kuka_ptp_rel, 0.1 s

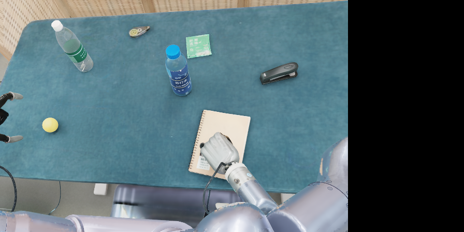R joints 33 -92 -15 -98 -72 72 -70, 278 -173 22, 0 1 -100, 65 76 1, 89, tips -26 78 128, -35 160 131, -33 84 76, -47 88 63, -61 83 52. L joints -2 -60 1 -104 95 90 3, 294 366 233, 42 -48 -77, 87 -3 49, 96, tips 5 77 133, 17 163 142, 24 80 83, 42 84 81, 55 82 65. Camera 3 -198 858, 43 19 -88, 10 -98 -16

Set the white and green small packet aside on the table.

R: PTP_REL {A1 -0.15, A2 -0.24, A3 -0.03, A4 0.36, A5 -0.22, A6 0.18, A7 0.01}
R: GRIP(83.4)
